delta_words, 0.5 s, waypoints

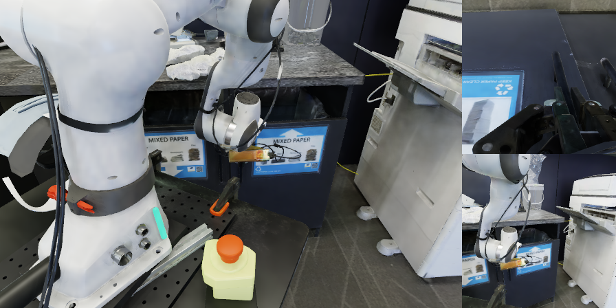R 39 669 930, -3 94 33, -100 0 -8, 13. Camera 339, 0 56 83, 100 0 0

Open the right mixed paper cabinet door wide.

R right 22 up 1 near 76 ccw 9 close 13
